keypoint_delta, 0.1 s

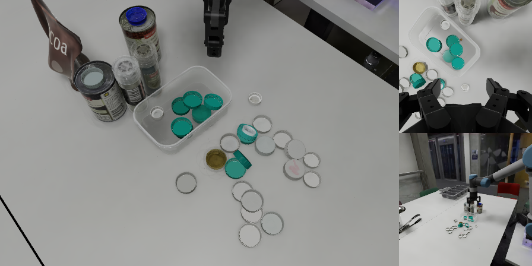R 25 355 364, 1 100 0, 10 0 100, 68. Camera 547, -1 89 46, 100 1 0

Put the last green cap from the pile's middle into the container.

done
